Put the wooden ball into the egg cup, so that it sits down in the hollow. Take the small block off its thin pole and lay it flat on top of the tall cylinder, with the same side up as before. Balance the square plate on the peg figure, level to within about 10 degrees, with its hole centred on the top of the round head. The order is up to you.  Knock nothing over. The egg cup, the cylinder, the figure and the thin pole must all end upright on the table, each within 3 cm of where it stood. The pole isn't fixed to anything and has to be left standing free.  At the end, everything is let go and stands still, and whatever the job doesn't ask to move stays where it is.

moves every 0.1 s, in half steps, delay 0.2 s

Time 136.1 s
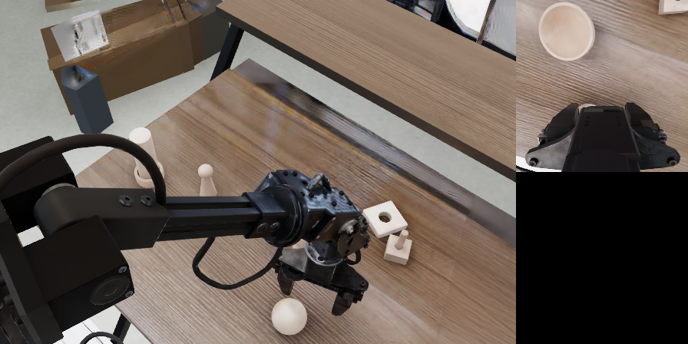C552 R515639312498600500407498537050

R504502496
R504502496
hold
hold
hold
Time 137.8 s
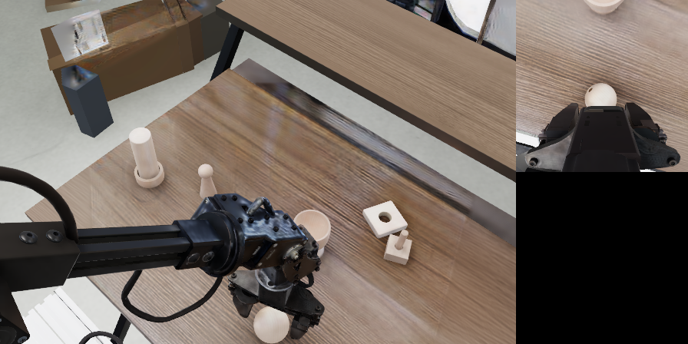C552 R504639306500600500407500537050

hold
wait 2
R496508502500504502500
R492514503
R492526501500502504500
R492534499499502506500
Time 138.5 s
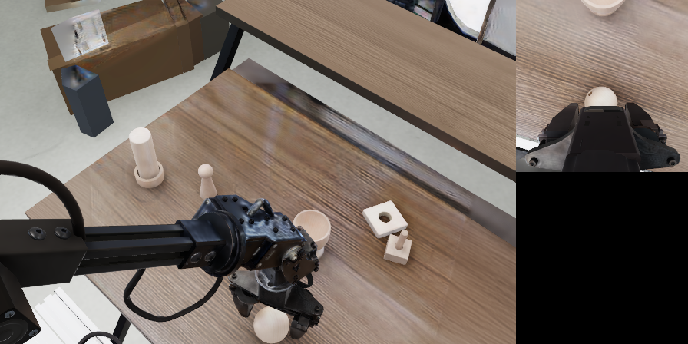C552 R504641306500600500408500539050

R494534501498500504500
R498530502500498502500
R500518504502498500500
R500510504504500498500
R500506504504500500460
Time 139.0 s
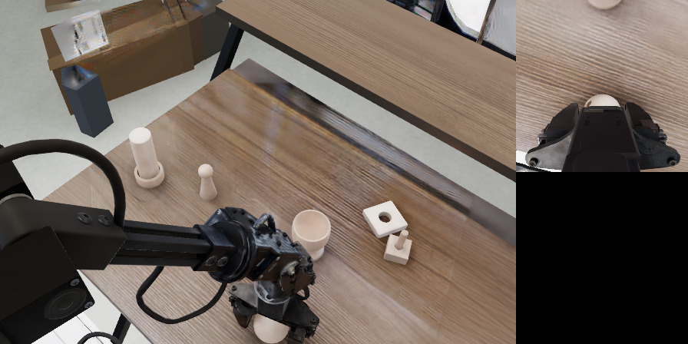C552 R504648306499600499408500539050

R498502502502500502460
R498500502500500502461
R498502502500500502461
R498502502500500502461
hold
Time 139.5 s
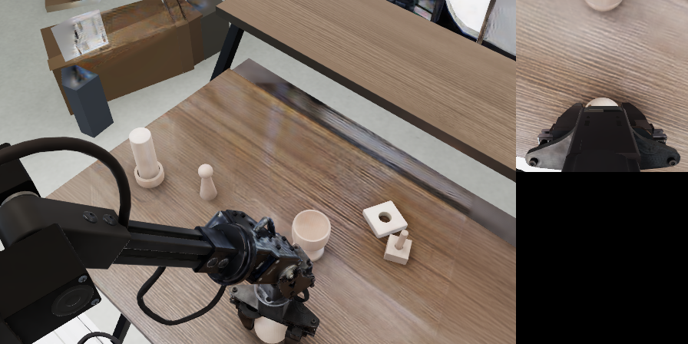C552 R504648306501600500408501539041

hold
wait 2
R504490504502500498490
R511478505501500494490
R513460513503498494490
R518444520505498491490
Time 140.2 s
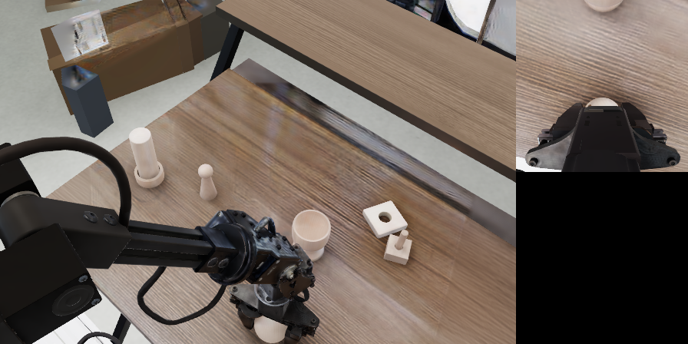C552 R504648306500600500408500539041

R533432549505494491490
R541426572501490494490
R547432588500490496490
R545442588498490498490
R537462573496492500490
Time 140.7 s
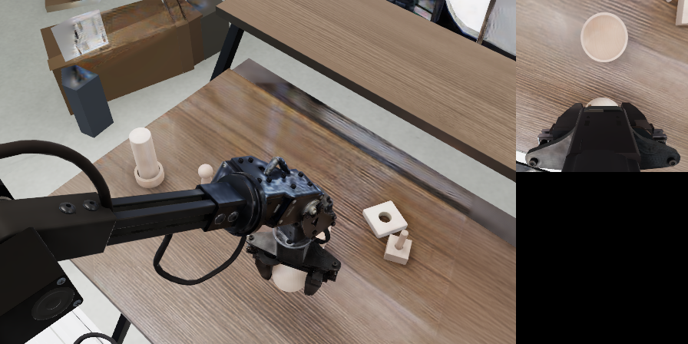C552 R511633321502600503405501532041

R530480557496496500490
R515510529494500501490
R501530506492500503490
R500524498496502498490
R504512502
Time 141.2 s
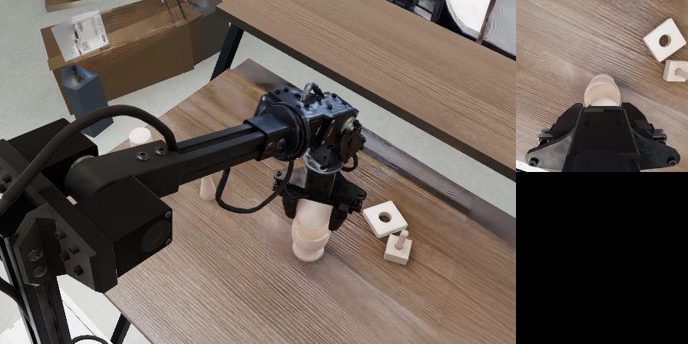C552 R515632333497600499404498528041

R506500501501500494490
R504498498
R504496496
R504496496
R506496497
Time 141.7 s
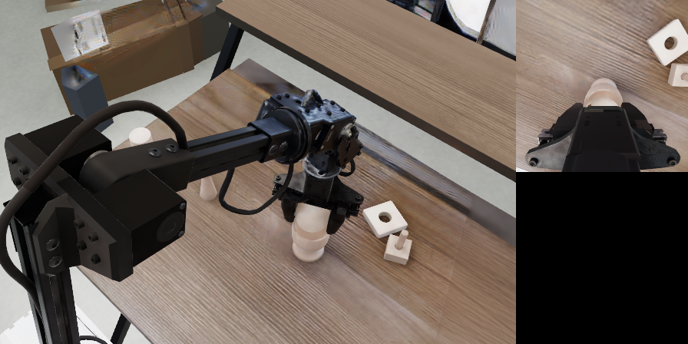C552 R515634334498600500404498528041

R504494498
R502496498
hold
hold
hold
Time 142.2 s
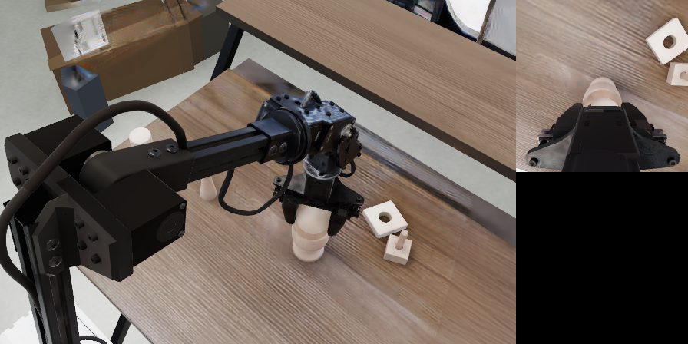C552 R516634334499600499404500528041

R501500506502502500490
R501500514504502500490
R497508508
R494514501500500502490
R496510502
R498510502
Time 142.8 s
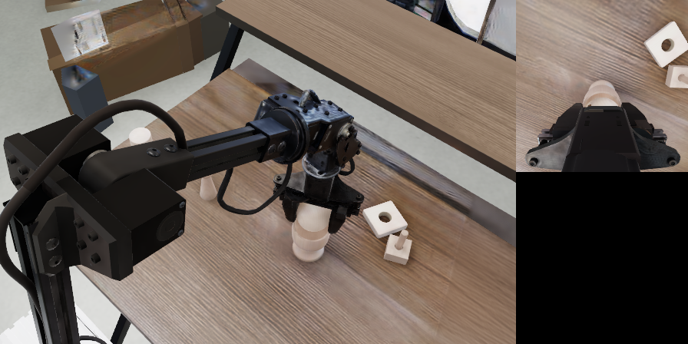C552 R516634334501600501404501528041

R498508500500500502514
R498506502500500502510
R498504502500500502508
R498504500
R498504502
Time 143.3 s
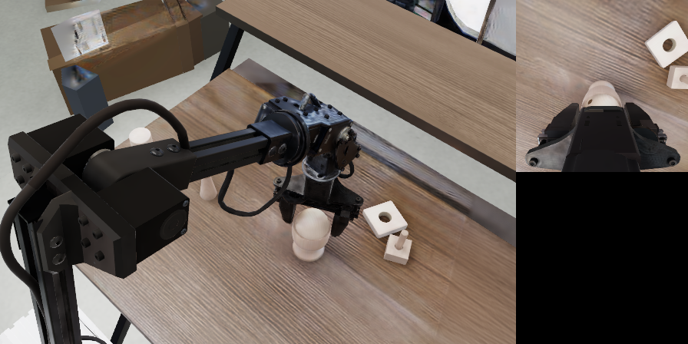C552 R516635334501600500404501528049

hold
hold
hold
hold
hold
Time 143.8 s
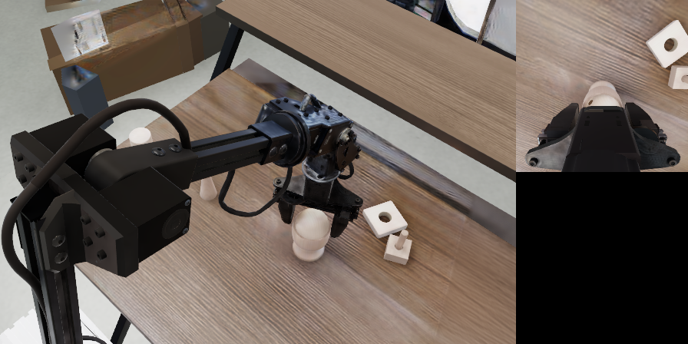C552 R516636335500600500404500529049

R508488497500502498500
R516474495501502494500
R512462499503498494500
R508456501504496496500
R519450506500490498500
R533448511500484498500
R554476515498476500500
R566508516494470505500
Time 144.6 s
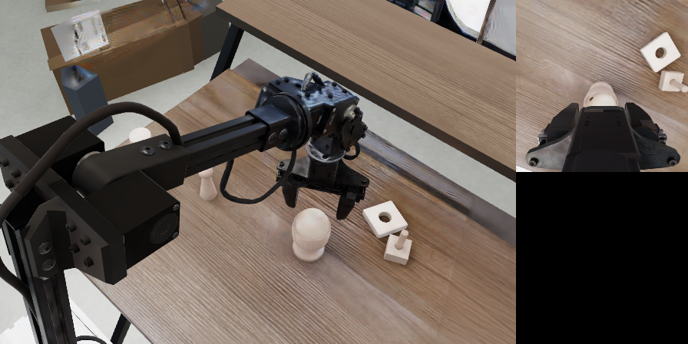C552 R519626337502600503402501521049

R580546519494458505500
R591562524496446502500
R578570521496450500500
R560568518498456500500
R525556514498466502500
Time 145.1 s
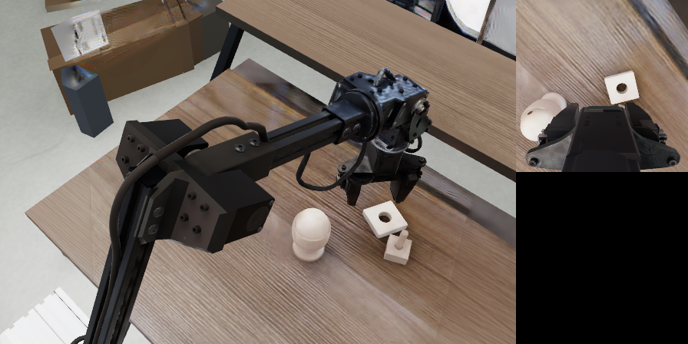C552 R538637343500600500402500480049

R499548508498476504500
R497528508500486500500
R501514508502494498500
R502506504
hold
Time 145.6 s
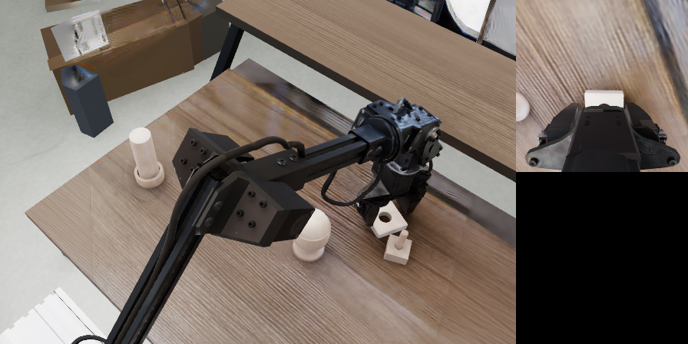C552 R542647345499600500407499462049

hold
hold
R500504498
R498508498
R498510498
R500514498
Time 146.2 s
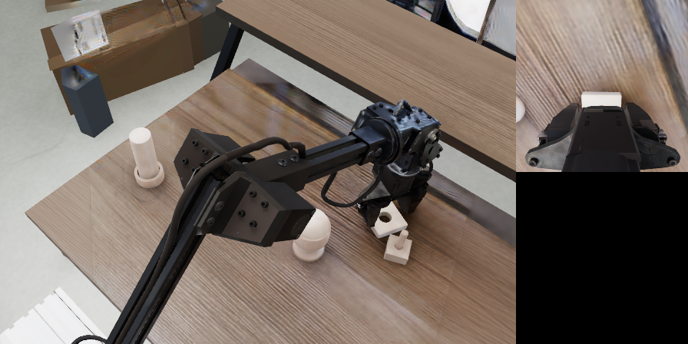C552 R542648345500600500408500462049

R500512498
R500510498
R502504498
hold
R500500500500500500460
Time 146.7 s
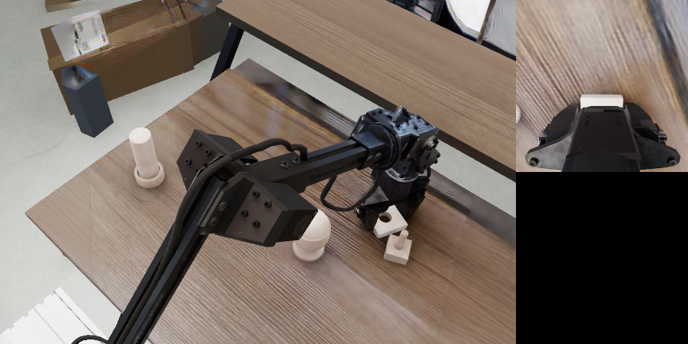C552 R542650345499600500408499462049

R500500500500500500460
R500500500500500498460
R500500500500500500460
R500500500500500500460
hold
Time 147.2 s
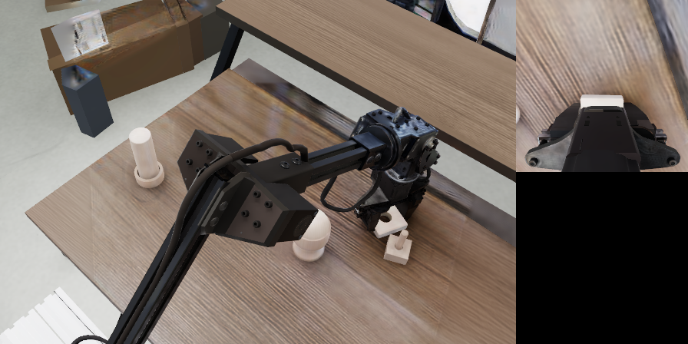C552 R542650345500600500408500461044

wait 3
R504486502500500498490
R506472503502502496490
R502452504
R498438504502500496490
R473420507502498496490
R448416503500498500490
R400428509496494504490
R367452513493492507490
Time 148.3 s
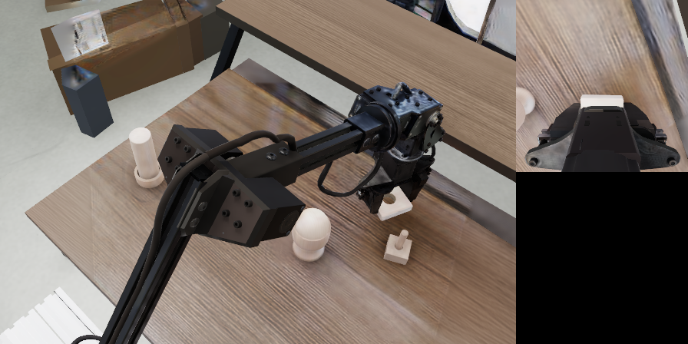C552 R538635347502600503408503460044

R355472518494490503490
R359484521498492498490
R367488521
R372488522502496498490
R393496518
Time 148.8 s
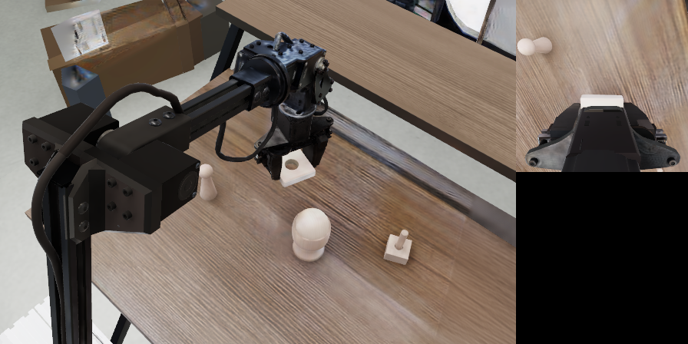C552 R503629352499600499411498455044

R411502514
R444520505498504498490
R470532499496506498490
R486528501498506498490
R496520502
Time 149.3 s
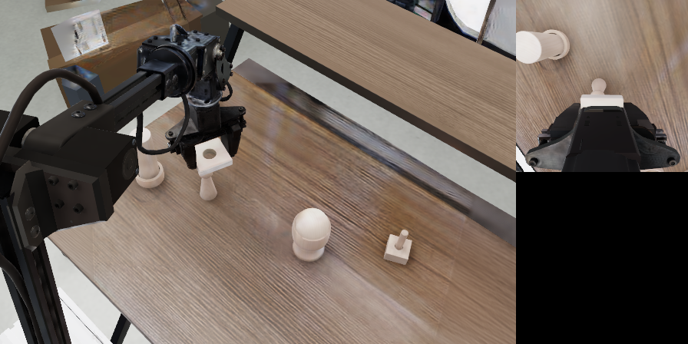C552 R483631355499600500410499456044

R498508502
hold
hold
hold
hold
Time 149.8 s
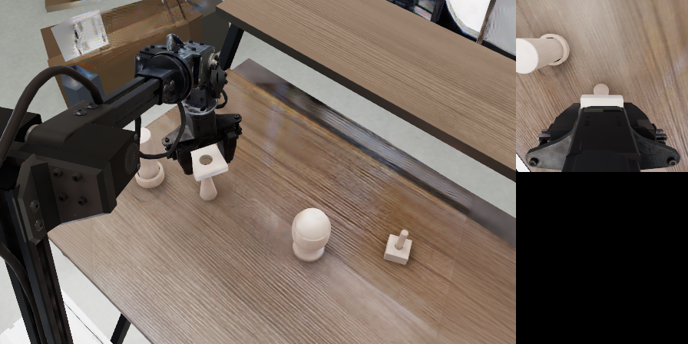C552 R482634356499600500410499456044

hold
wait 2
R498504498500502502490
R494506499
R494512499
R496514498
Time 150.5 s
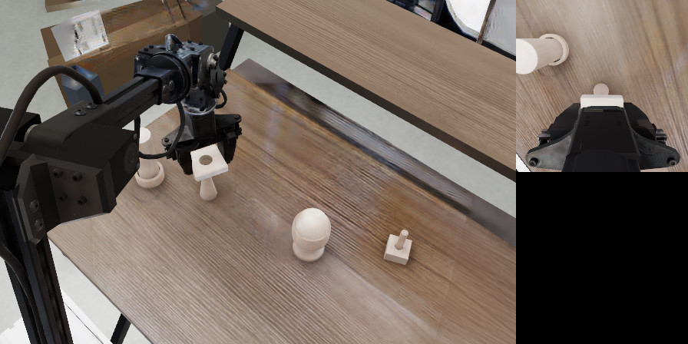C552 R482634356500600499410500457044

R496512500
R496510502
R498504502
hold
hold
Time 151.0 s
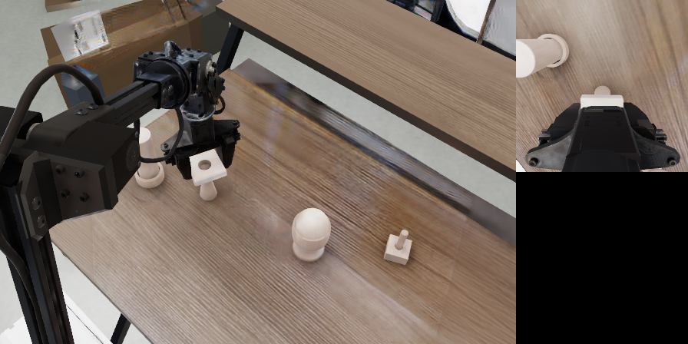C552 R482636356500600500410500457044

hold
hold
hold
R500502500502502502514
R500502500502502502506
R500502500500500500505
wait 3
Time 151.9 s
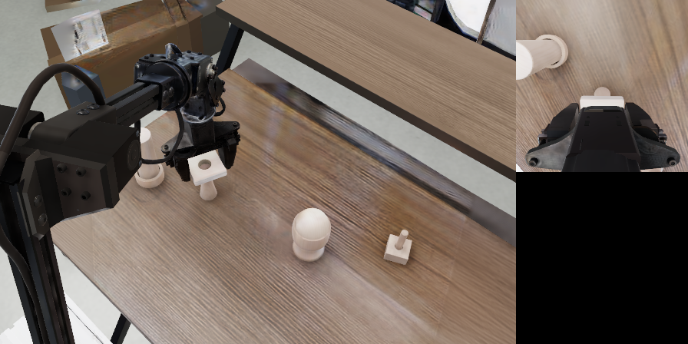C552 R482637356500600500410500457049

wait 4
R506490501502502500500
R510482503504504500500
R506482503
R502480502
R506474501504502500500
R508468501504504500500
R537468490502510500500
R564470480500516500500
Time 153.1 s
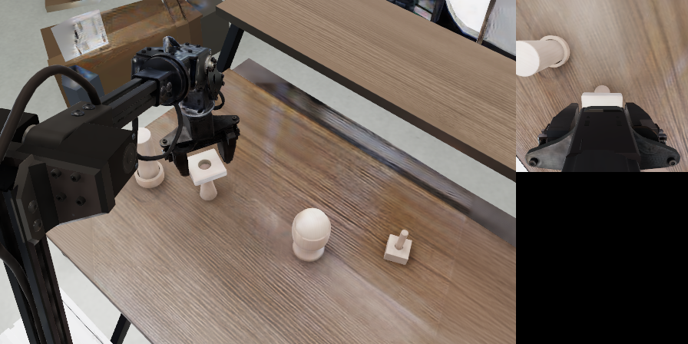C552 R482632356500600501409501458049

R595482467498528500500
R611494463498532500500
R623498460498540502500
R627500460500546502500
R627500460502546500500
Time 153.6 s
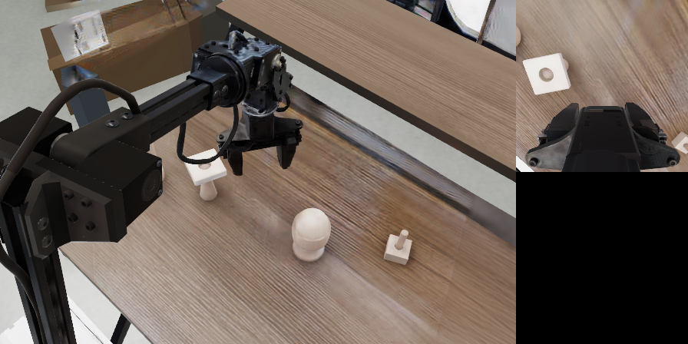C552 R506628349501600501401501484049

R627498460502548500500
R619502463500544500500
R609508464500538502500
R584522470498528502500
R562532474498520504500
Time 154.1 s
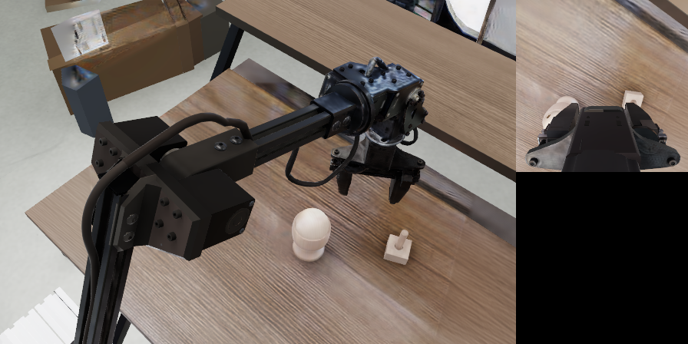C552 R538628339501600501403501523049

R525540490497510506500
R496542504
R493530509
R499518508502500500500
R503512506
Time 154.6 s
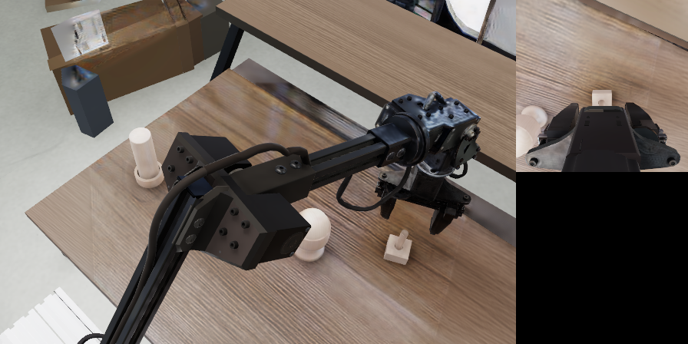C552 R546636336499600499406500533049

R498506504
R500504502
R500504502
R498504504
R498504504
R498504500
hold
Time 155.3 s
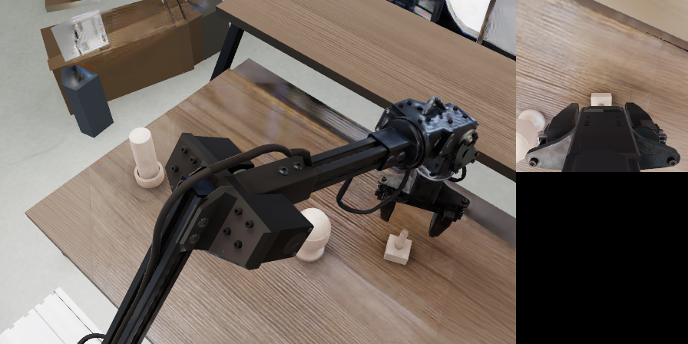C552 R546637336500600500406500533049

hold
hold
R498508500
R496514500
R496528498498498502500
R496536498
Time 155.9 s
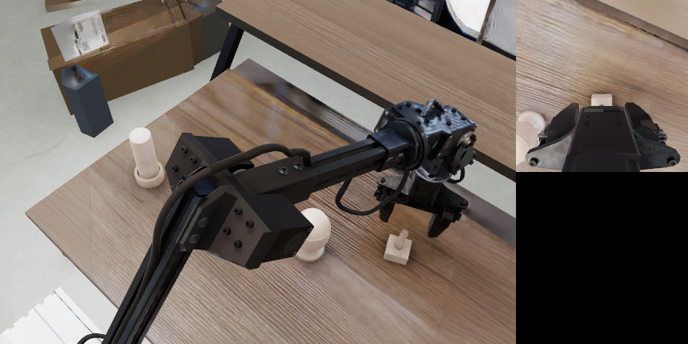C552 R546638336500600500406500533049

R498542498
R498542500
R498534500
R502524500
R502514502502498498500
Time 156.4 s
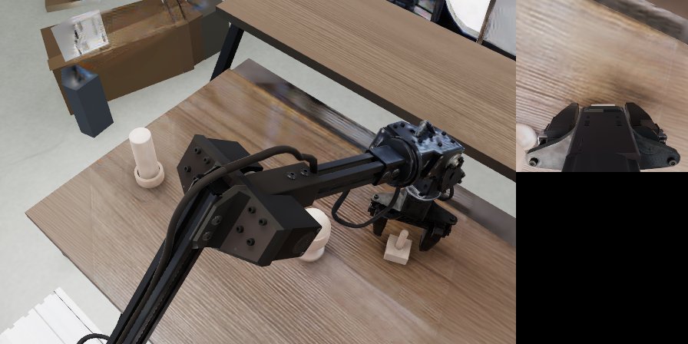C552 R545648336499600500406499534049

R502508502
hold
hold
R500500500500498500465
R502500500500498500465
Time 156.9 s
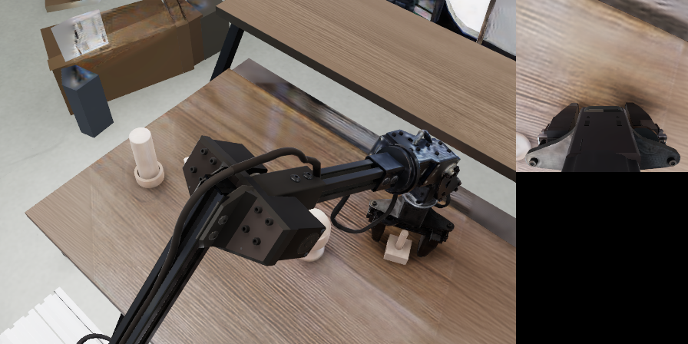C552 R546650336500600500406500534049

R500500502500498500479
R500500500500500500486
R500500500500498500486
R502500500500500500486
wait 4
R506490495500502498490
R515478489500506496490
R513474491500504496490
R508476495
R506468499502502498490
R506464499
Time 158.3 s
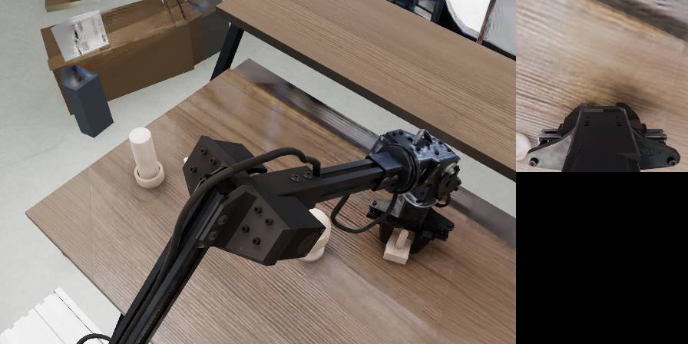C552 R546649336500600500406500534029

R504464498
R504464496
R504462498
R504464498
R504466498
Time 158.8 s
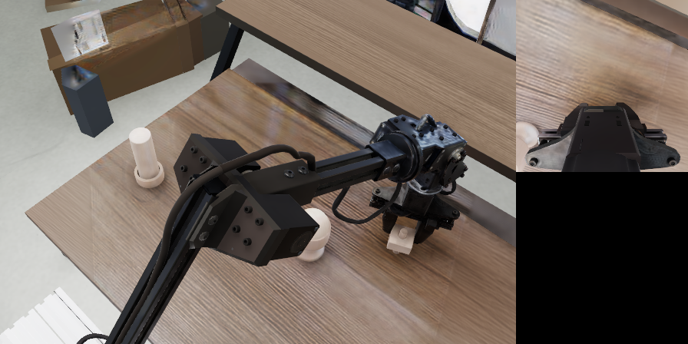C552 R546642337500600501406500533029

R504464496
R496460504500498496490
R489456511
R463450514500496498490
R439450512498494500490
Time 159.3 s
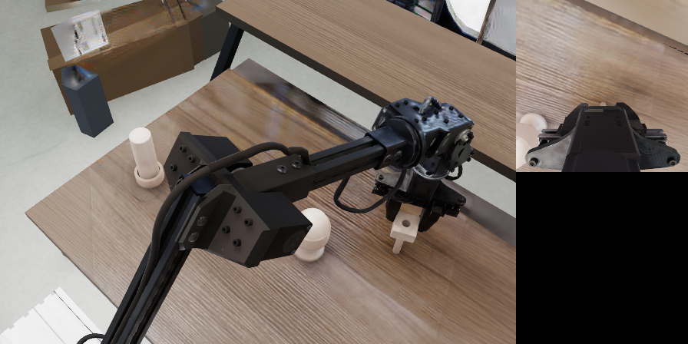C552 R545635337500600501406500533029

R402456527496488502490
R383466535496486500490
R371472540498486498490
R371474542500486498490
R373478540500486498490
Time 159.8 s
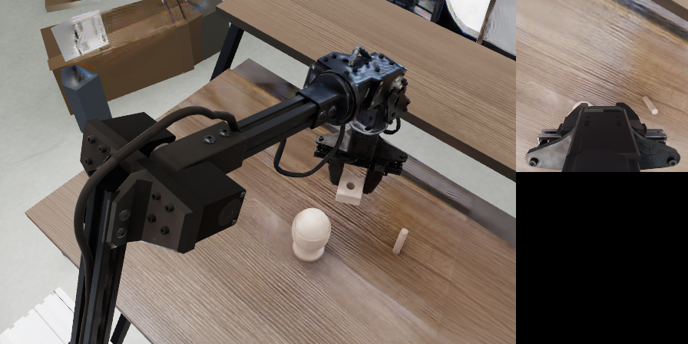C552 R520626346499600500403499523029

R373478540500486496490
R374474546504486496490
R376470550506486495490
R382478545502488498490
R386486543498490498490
